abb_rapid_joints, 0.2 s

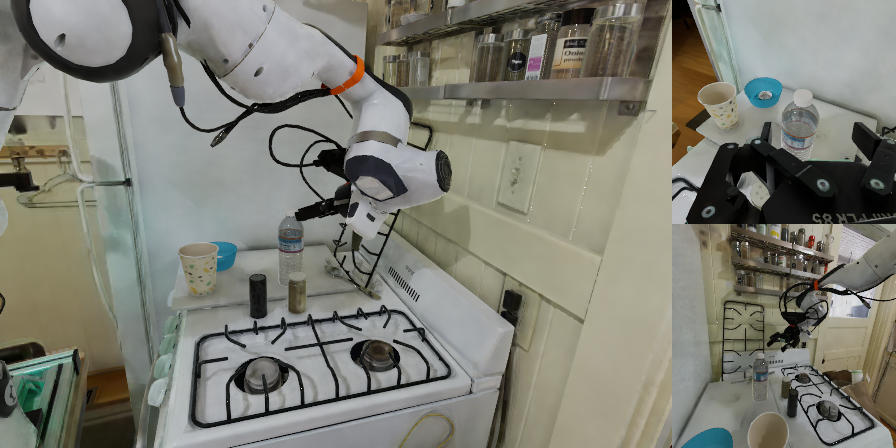R joints -20 31 21 -97 49 94 52, 580 197 243, -30 85 -43, 94 33 0, 87. Camera 252 -535 496, 45 83 -33, 89 -46 5
MoveAbsJ [-19.8,31.1,20.6,-96.6,48.7,94.1,51.9], vmax, fine, tool0;
g_MoveTo 87.2;

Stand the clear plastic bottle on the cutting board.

MoveAbsJ [-20.2,31.4,20.6,-96.0,48.2,93.2,52.0], vmax, fine, tool0;
g_MoveTo 87.0;
